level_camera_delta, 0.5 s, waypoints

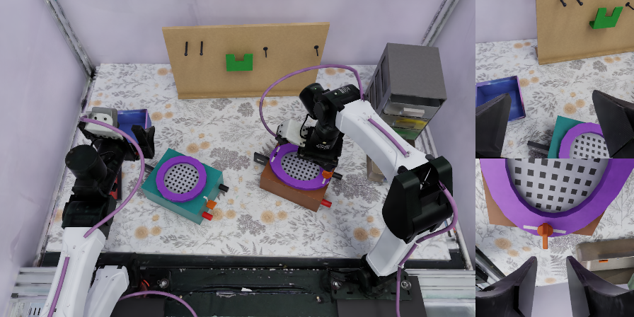R 220 818 454, -4 100 3, 26 -2 97, 32. L -259 687 481, 18 5 98, 98 -6 -18, 88. Camera 972, -1 87 50, 100 2 0

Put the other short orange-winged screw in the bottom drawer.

R507505491497495496501 L500500500
